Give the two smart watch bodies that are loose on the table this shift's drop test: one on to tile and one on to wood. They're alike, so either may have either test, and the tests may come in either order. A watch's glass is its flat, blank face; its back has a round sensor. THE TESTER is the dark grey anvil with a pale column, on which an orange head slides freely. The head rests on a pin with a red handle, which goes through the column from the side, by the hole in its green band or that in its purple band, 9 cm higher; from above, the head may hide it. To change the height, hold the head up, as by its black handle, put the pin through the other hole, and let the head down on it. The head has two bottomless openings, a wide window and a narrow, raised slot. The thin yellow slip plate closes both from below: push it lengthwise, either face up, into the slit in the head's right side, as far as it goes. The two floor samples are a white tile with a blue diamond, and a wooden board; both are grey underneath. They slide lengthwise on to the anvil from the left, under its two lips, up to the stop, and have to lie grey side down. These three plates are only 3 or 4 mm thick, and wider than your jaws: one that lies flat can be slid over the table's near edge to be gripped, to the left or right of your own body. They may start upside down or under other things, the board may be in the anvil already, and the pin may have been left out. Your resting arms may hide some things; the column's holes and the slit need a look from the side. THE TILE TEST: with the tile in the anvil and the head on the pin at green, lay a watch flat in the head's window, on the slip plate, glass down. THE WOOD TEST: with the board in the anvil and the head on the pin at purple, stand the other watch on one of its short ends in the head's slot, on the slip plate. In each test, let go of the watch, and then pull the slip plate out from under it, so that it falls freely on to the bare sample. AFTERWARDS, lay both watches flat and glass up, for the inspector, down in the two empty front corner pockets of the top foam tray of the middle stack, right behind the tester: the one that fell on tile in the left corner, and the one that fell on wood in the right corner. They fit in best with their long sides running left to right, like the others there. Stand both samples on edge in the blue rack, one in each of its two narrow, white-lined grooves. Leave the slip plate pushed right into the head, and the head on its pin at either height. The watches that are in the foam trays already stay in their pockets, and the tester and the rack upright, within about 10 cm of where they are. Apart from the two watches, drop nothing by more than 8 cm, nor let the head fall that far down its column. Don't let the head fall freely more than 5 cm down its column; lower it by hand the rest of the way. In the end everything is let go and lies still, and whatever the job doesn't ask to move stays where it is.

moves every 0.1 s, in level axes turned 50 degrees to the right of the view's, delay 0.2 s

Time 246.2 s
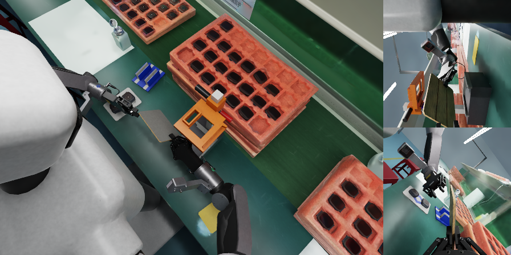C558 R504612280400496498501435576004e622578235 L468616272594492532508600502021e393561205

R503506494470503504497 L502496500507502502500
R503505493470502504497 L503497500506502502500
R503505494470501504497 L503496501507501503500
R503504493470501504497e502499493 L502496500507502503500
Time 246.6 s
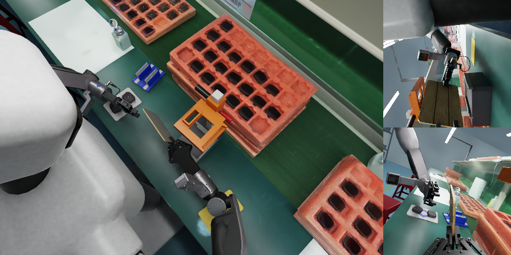C558 R505613279401489507509474596004e623576235 L469615272595492529505599511021e393561204

R503503493471500505497e502500491 L502497500507502503500
R503502492470500506497 L502496501507502503500
R502503492470500506497 L503496500507502503500
R502502491470499507497 L502496500507502503500
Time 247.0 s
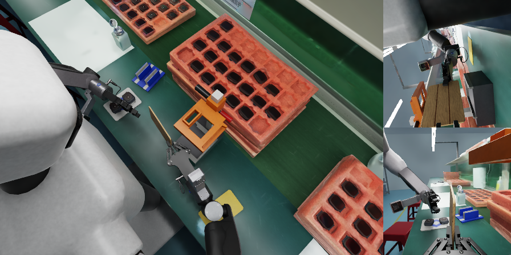C558 R507613277402485513511518598004e624576233 L470614271596494526501598520021e392560205

R502502491470499507497 L502496500507502502500
R502502492470499506497 L503496500507502502500
R502501491470498507497 L503496501507501503500
R502501491470498507497e502499487 L502496501507501503500
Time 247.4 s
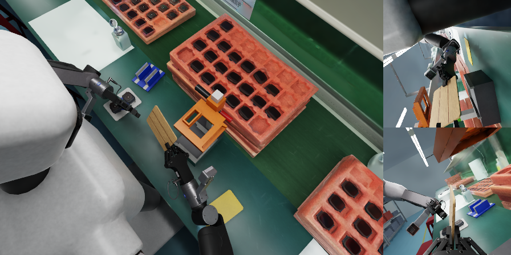C558 R507613276404482521506559581004e624576231 L471613271597496522498595530021e392559205

R502502491472499506497e502499486 L502497499506502503500
R503500493474500507497 L503497500506502502500
R502500494480499505497 L502498500505501502500
R500501495487499503497 L501498501503501501500
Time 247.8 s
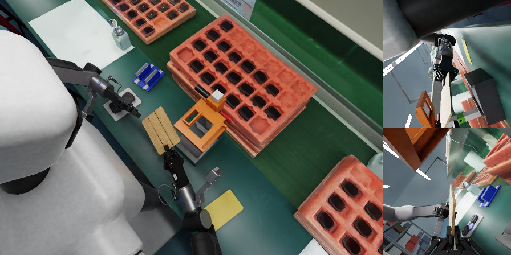C558 R509614274406481528497586551004e625575228 L472612271598498520494592538021e391558206

R500501496494499501497
R500501496
R500500497
R499501497
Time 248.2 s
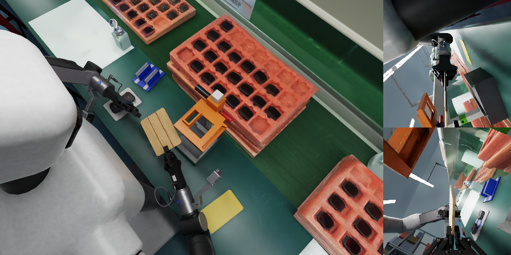C558 R509614273406481529495591541004e625575227 L472612271598498519494591541021e391558206

R499501497
hold
hold
hold
